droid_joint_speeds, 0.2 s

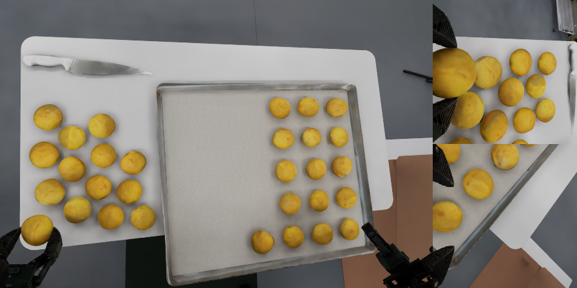R joints 49 -44 -30 -136 -105 24 -70, 267 -459 123, 35 -35 -87, -71 -71 0, 83. L joints 16 105 -49 -116 90 -23 15, 329 464 75, 64 -4 -77, -6 -100 -1, 68. Camera 449 196 857, 11 -23 -97, -2 -97 23

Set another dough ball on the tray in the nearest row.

[0.00, 0.00, 0.00, 0.00, 0.00, 0.00, 0.00, 0.13, 0.02, -0.03, 0.03, -0.16, -0.19, 0.04, 0.16, 0.31]
